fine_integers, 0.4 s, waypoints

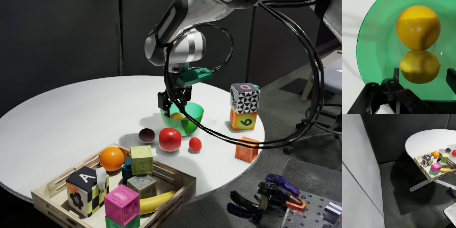R 607 -393 55, 0 1 -100, 32 95 1, 70. Camera 102 525 570, 44 -78 -44, -87 -49 0
60678,-39277,5489,5012,30981,116,6991

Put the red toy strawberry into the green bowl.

56736,-36536,12251,5208,31002,60,7003
